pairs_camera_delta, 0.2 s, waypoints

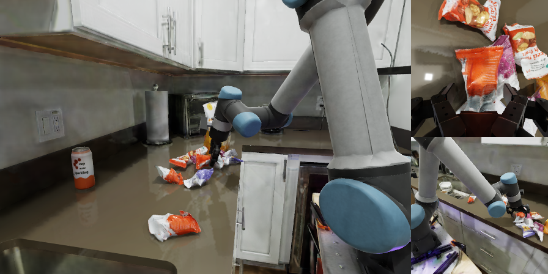R 25 85 905, -21 81 55, 3 -55 83, 70. Camera 321, 1 -98 -21

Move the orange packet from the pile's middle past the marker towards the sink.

position x=-3 y=+2 z=+4 rotation rx=+0.3 ry=+0.0 rz=+0.1 grip=-1
